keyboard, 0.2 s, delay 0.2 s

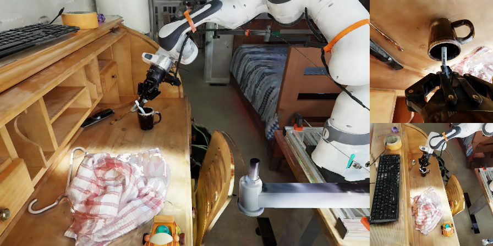R -184 411 906, -45 75 -48, 70 -3 -71, 10. Camera 532, 0 48 87, 100 0 0

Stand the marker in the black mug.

> x9
